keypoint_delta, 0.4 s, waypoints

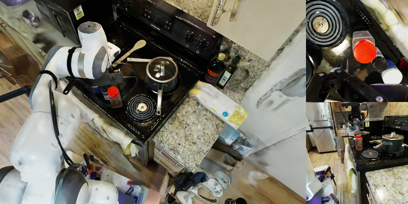R -197 791 492, 0 100 -1, -99 0 -16, 84. Camera 1007, 1 89 45, 100 -1 0

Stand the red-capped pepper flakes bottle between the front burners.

R501499498496500500505500502
